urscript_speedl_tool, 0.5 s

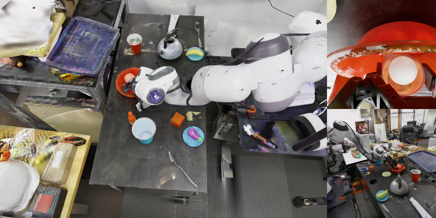R -174 902 610, -41 66 64, -83 3 -56, 59. Camera 943, -1 90 45, 100 1 0

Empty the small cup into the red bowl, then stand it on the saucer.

speedl(in_tool([0.003, -0.008, -0.005, 0.00, -0.06, -0.01]), a=5)
rq_move(199)
